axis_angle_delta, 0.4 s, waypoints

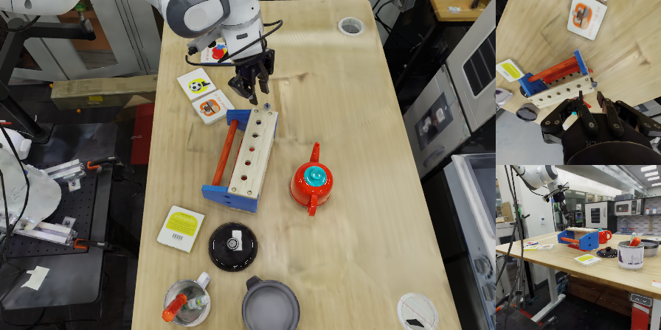R 652 127 188, 21 -16 -96, 68 73 2, 40. Camera 588 -392 848, 3 45 -89, 100 -6 1

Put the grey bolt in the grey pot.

position: 1.6 1.5 -1.1; rotation: -0.33 0.61 -0.72 2.1; gripper: 4.0
